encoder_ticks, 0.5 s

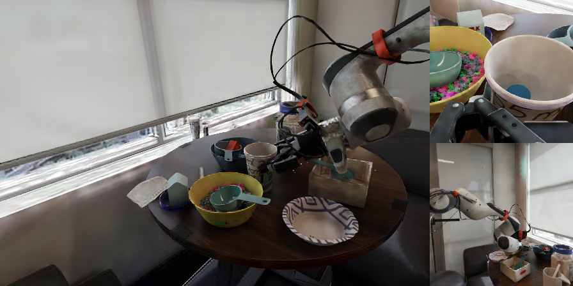R joints 18 7 -12 -125 120 152 47, 677 110 78, 76 49 -42, 54 -84 0, 80. Camera 300 616 401, 68 -62 -38, -69 -72 -7
2252,2132,1910,623,3413,3783,2577,80

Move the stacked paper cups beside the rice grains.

2258,2074,1917,630,3303,3826,2697,80
